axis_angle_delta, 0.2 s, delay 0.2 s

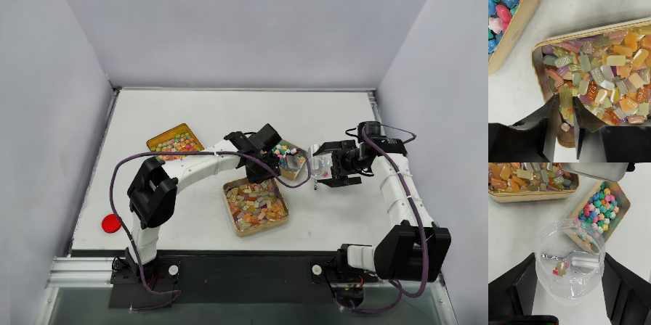R 274 -233 173, 35 31 -88, 90 14 41, 73. L 271 -48 104, 14 -39 -91, -99 -13 -9, 14. Camera -175 10 943, 52 -1 -86, 0 -100 1

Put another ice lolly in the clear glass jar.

right position: 0.0 0.0 0.0; gripper: 3.2
left position: -0.1 0.0 1.5; rotation: -0.84 -0.54 -0.03 2.0; gripper: 0.8
